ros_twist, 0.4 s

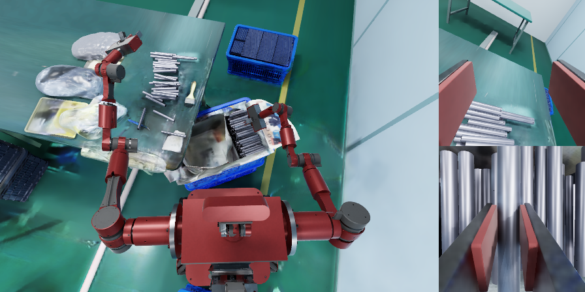R 644 -151 -183, 12 48 -87, 91 29 28, 15. L 894 426 309, 92 -30 -25, -16 -88 44, 50. Camera 1 35 1124, 35 0 -94, -3 -100 -1

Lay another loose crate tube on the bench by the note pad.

right_twist: {linear: {x: -0.003, y: 0.123, z: 0.108}, angular: {x: 0.03, y: 0.05, z: -0.05}}
right_gripper: {position: 0.000}
left_twist: {linear: {x: 0.000, y: 0.000, z: 0.000}, angular: {x: 0.00, y: 0.00, z: 0.00}}
left_gripper: {position: 0.050}
